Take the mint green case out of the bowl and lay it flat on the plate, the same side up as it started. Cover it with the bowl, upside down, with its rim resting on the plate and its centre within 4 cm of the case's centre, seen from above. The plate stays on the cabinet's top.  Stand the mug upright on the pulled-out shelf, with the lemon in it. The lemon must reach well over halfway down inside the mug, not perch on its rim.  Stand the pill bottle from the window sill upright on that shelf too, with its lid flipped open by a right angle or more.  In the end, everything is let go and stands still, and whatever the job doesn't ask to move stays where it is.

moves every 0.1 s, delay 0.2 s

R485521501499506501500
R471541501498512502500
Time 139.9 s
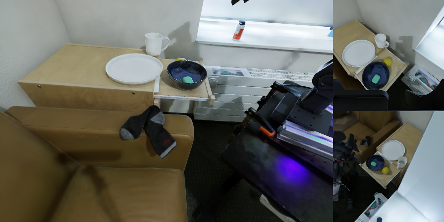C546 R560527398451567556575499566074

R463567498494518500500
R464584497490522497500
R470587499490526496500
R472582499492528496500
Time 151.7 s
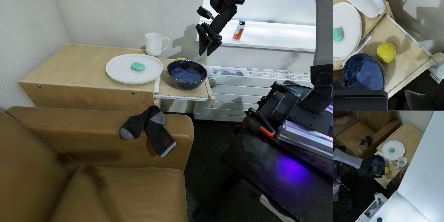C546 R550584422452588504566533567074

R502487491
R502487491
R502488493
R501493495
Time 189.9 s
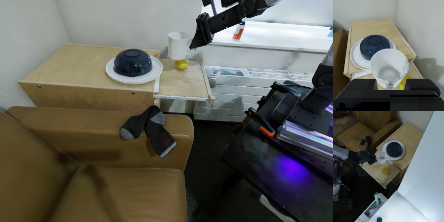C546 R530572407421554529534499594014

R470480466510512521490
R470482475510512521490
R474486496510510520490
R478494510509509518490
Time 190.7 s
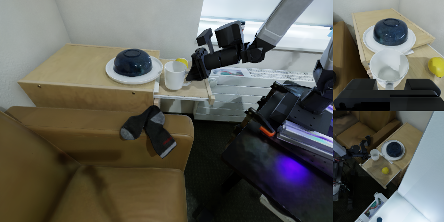C546 R527592381425554538544499590014

R495490506503501506490
R499495504502501503490
R500497503
R502500502501501501490
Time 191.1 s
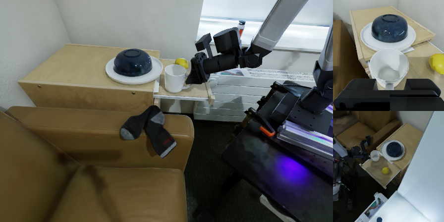C546 R527595381425553539545500589014

R502499502
R502499502
R501499502
R502499502
R502499502
R502499502
R501499502
R500499502
R500499502
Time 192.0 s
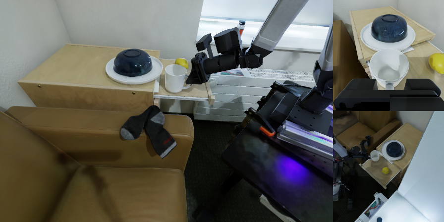C546 R527595381425553539546500589014

R500499502
R500499502
R500499502
R500499502
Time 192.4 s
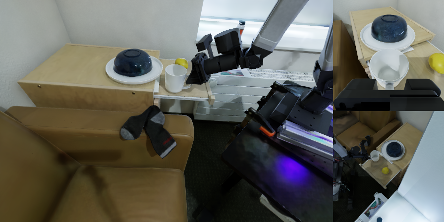C546 R527595381425553539546500589014

R500499502
hold
hold
hold
hold
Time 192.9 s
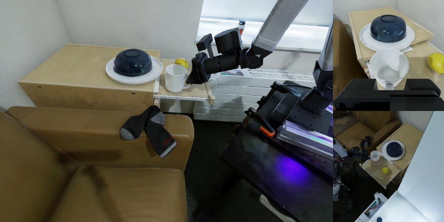C546 R527595381425553540547500589014

R499499500501499500524
R499499500501499500524
R499499500501499500523
R499501498
R500502497
R500502496
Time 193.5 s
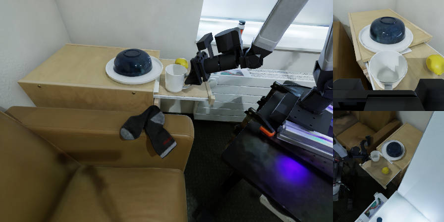C546 R527594382424551541547498588038

R500502497
R500503497
R513487490498499500514
R527472484498500500514
R534461486498500498520
R529456495497500497510
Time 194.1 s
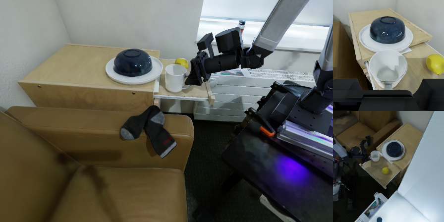C546 R529593381425552541547498588049

R515476526492500488513
R508500549487500477500
R500514565483499470508
R500521563480498467500
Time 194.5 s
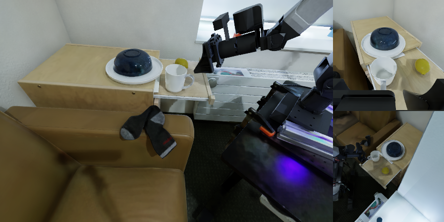C546 R534578386426552542549498587068

R504526555478496465500
R508528550476496464500
R512525542477496466500
R515521535478497468500
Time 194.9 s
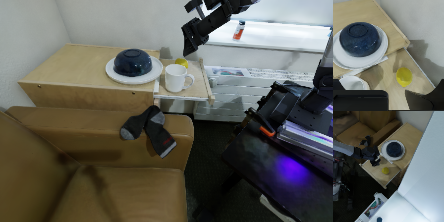C546 R527578416442572538551496586074

R519518516481497474500
R521515503484498478500
R524513487486499483500
R520511485490499488500
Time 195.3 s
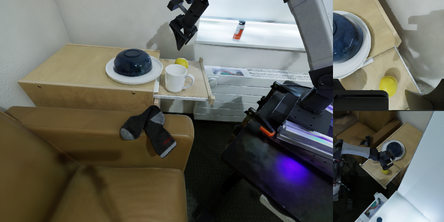C546 R524581434460588527549496587074

R516509486493500492500
R511506491495500495500
R507505495497500496500
R506505497498500497500
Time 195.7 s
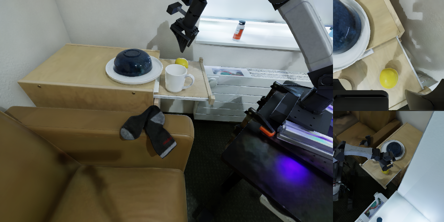C546 R528583432468593519548499588074

R504504499
R502502500
hold
hold
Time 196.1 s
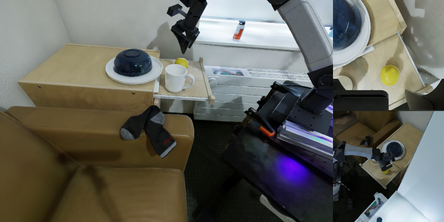C546 R530584430470594517548500588074

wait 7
R495514505501500501500
R491528510502501502500
R490537510
R491539508501501501500
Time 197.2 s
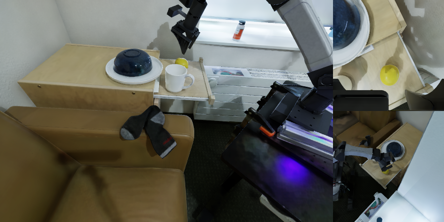C546 R530586431471594517548499588074

R493531506
R494525504500501501500
R494516504
R494510503
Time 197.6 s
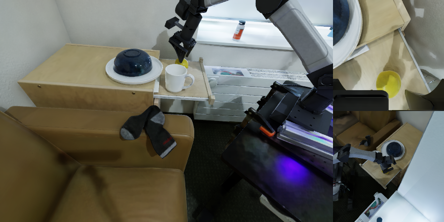C546 R528598432472595516548500588074

R494503504
R494499504
R494498503
R495499502
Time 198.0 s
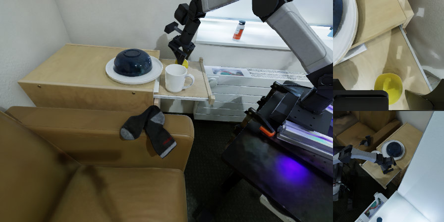C546 R528602432472595516548500588074

R496499502
R496499501
R497500501
R497500500500500500495
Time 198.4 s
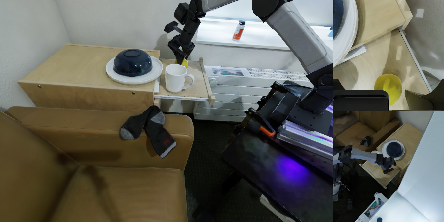C546 R528601433471594516548499588074

R498500500500500500495
R499500499500500500490
R501501497499500499490
R502501497499500499495
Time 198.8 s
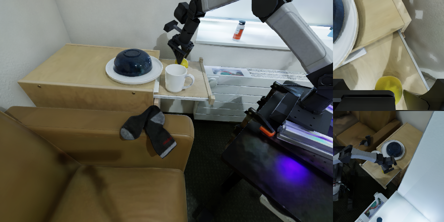C546 R527601434470594517548499587066

R502501498500500499490
R502501498500500499495
R502501498500500499495
R502479497501500500490
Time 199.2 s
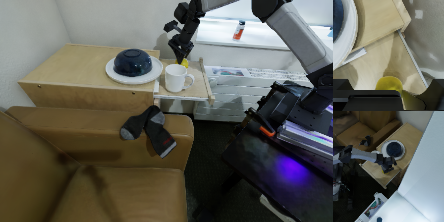C546 R527601434470594517549499587058

R502456495502500502495
R501435493503500503495
R499415492505500504495
R493403494507499507505
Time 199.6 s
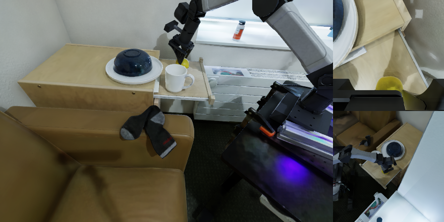C546 R528600433471594516549500587057

R491400493508499508500
R488411483507497507500
R488423473505495506500
R486442454502491503500
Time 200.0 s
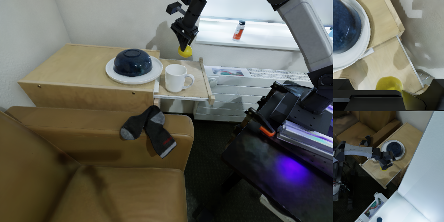C546 R528580431469593520549498587057

R484457441500488501500
R483471429498486499500
R482478425498485499500
R481482430499486501500
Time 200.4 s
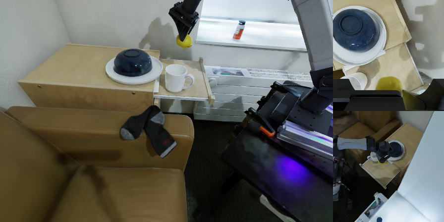C546 R523567418466592519541497591057

R480482437500487503500
R484488456501492504500
R488494472502496505500
R492495486502499506500
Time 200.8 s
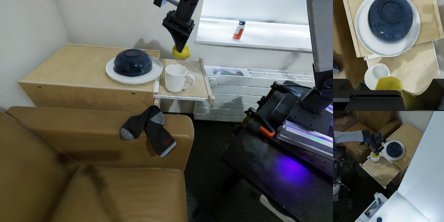C546 R518568394470595508525499597057

R495493495502501506500
R493484501503501507500
R490478503504500508500
R490476504504500508500
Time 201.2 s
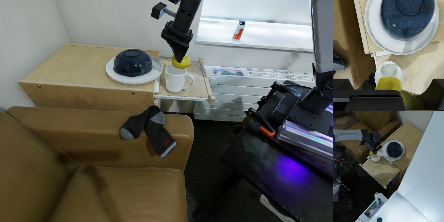C546 R518574387473596505522501598057

R492476503504500508500
R493476503503500507500
R493476503503500507500
R493479503503500506500
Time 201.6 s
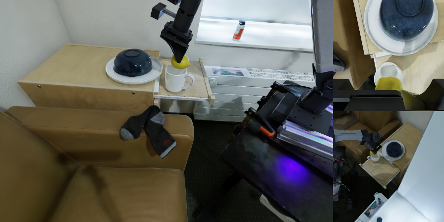C546 R518574387471596506522501597057

R494485502502500505500
R496493501
R498499501
hold
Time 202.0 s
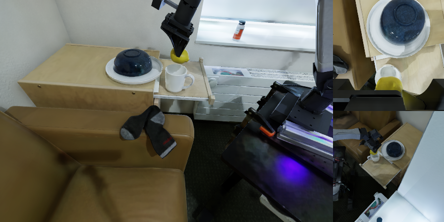C546 R516568388466594509522499597057

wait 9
R500502499
R500502499
R500502499
R501503500
R501503500
R501503500
R496517500501500501500
R491531502502500502500
R493542502
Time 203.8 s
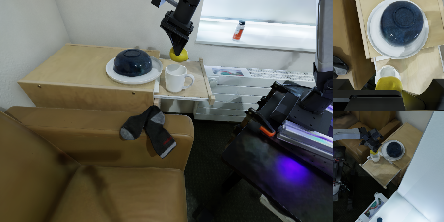C546 R516567388465593509523499597057

R497547501
R498536499
R497530500
R496525500
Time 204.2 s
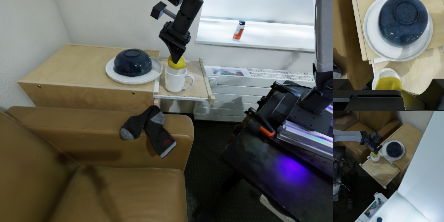C546 R515577389464593510523499597057

R497525500
R501527498499500499500
R503526498
R503523498
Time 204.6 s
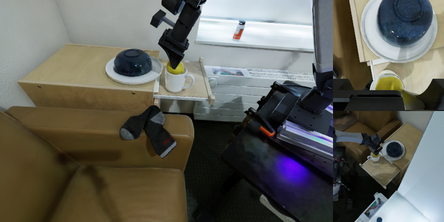C546 R514582389463592510523498597057

R503520499500500498500
R503518499
R504518498
R504518498500500498500
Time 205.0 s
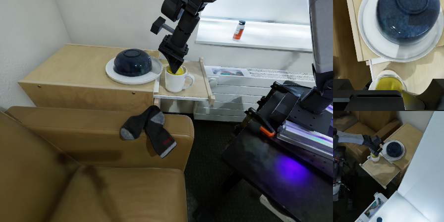C546 R514587388464593510523499597057

R504516498
R504514498
R504512498
R504511498
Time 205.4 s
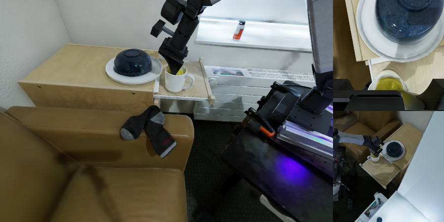C546 R515589388465593509523499597057

R504511498
R504511498
R504509498
R503506498
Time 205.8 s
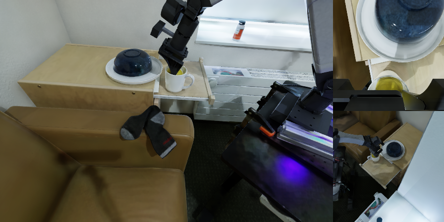C546 R515590388465593509523499597057

R502502499
R502500499
R501500499
hold
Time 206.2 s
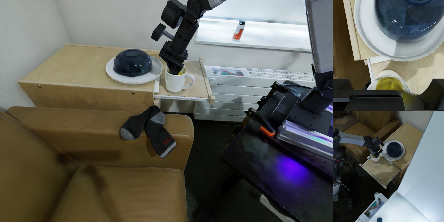C546 R515592388465593509523499597057

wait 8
R501500499499500500514
R501500499499500500509
R501500499499500500505
hold
hold
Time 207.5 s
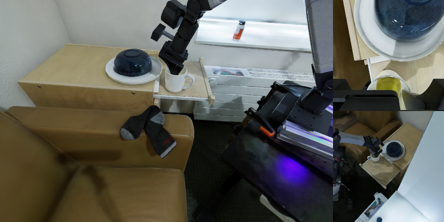C546 R515592388465593510523499597062

hold
R501477500
R502454499
R502435505501501502500
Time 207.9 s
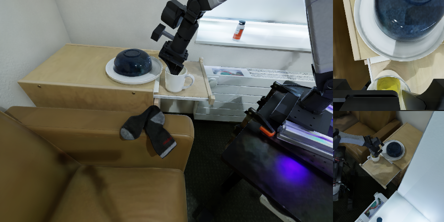C546 R515592388466593509523499597062

R501421511504502505500
R516426528507508509500
R533439544509514510500
R554458559510521509500
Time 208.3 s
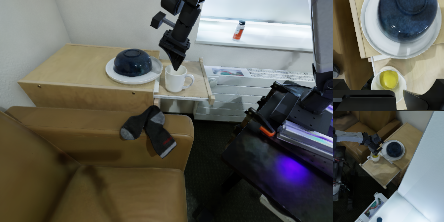C546 R516578388466594509524499597065

R564473566510524508500
R563478568512524508505
R558475568514524510505
R553469569516523512505
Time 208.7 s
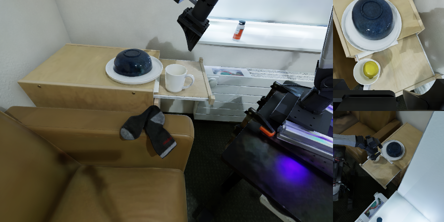C546 R534567404464591522543496590066

R552466570518523513500
R553466572519523513500
R555467572518523512500
R556471572518523511500
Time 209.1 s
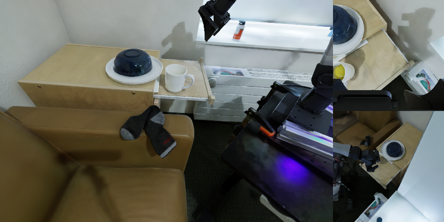C546 R554563424466586539565491575070

R557473571518523511500
R556477571518523511500
R557482571518523510500
R557491572517523510500
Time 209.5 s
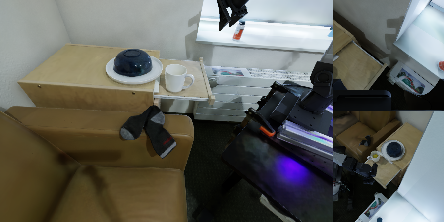C546 R575559444472577557583489555070

R558497573516523509500
R559499572515523509500
R560498572515523509500
R555495566515522508500
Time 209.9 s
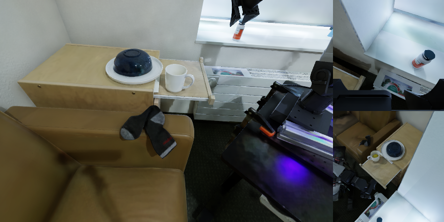C546 R595561463483569570595492531070

R550494560514520507500
R536492545512515506500
R524491535511511504500
R512489522509507503500
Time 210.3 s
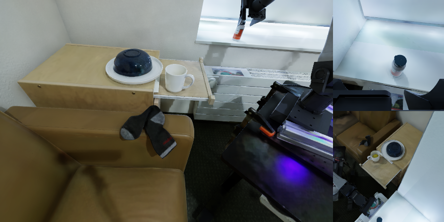C546 R613565480495563577599497509070

R507488517507504502500
R504488514506503501500
R503489513506502500500
R502491511505502500500
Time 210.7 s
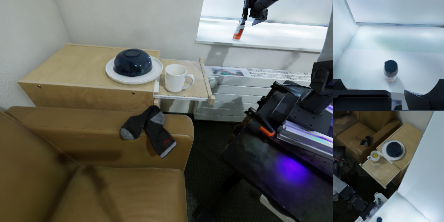C546 R617565484498560580600499503070

R503493509505502500500
R503493509504502500500
R502494506503501500500
R501496504
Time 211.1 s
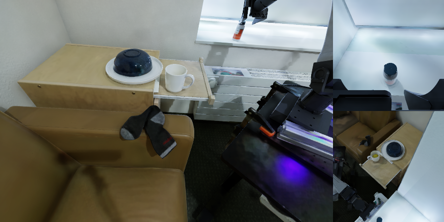C546 R617563486499558581600499502070

hold
hold
hold
hold
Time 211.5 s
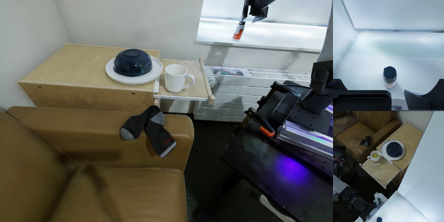C546 R617562487499556583600499501070

R498502502500508500500
R495503504500516500500
R495506507500522501500
R491508507499523501500
R495517511498519501500
R503526514497516500500
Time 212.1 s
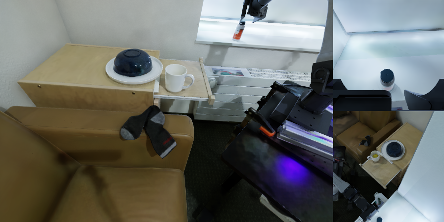C546 R617562490511555583599499487070

R511534516496511500500
R514539515495508500500
R513535512495504500500
R512529511496503499500
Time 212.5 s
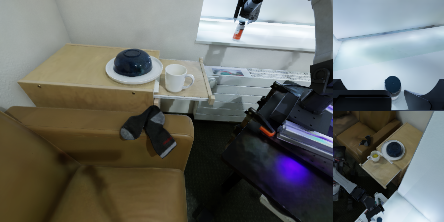C546 R615568498521553582597501474070

R509519507497501499500
R506512505
R503507500
R502504498
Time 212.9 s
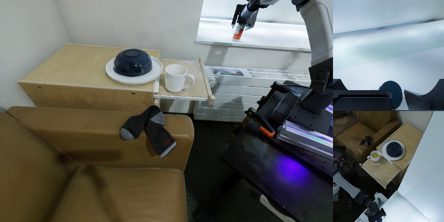C546 R618577502524555580596500471070

R502504496497500500500
R502505496497500500500
R502505496496500500500
R502506495496500499460
R502506495496500499460
